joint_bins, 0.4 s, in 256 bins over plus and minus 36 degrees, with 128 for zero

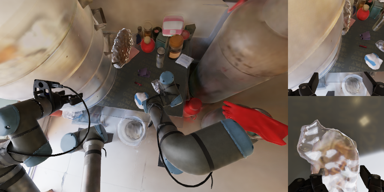R joints -59 -102 -129 -36 90 134, 446 -200 538, 0 0 -100, -97 24 -1, 70. L joints -63 -35 -114 -95 78 24, 261 229 954, 50 0 -87, 0 -100 0, 88. Camera 157 -179 1573, 22 11 -97, 16 -98 -8

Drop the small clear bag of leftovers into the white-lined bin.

128 129 128 128 128 128 19 128 128 128 128 128 128 255
